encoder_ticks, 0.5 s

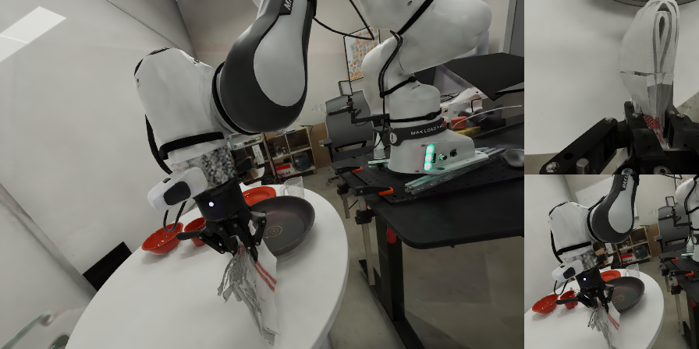R joints 30 28 3 -114 -3 142 -58, 507 337 146, 0 -1 -100, -100 -7 0, 19. Camera 376 574 380, 20 -93 -30, -95 -11 -30
2391,2367,2087,751,2013,3665,1387,19

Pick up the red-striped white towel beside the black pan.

2375,2555,2082,943,2008,3667,1365,0
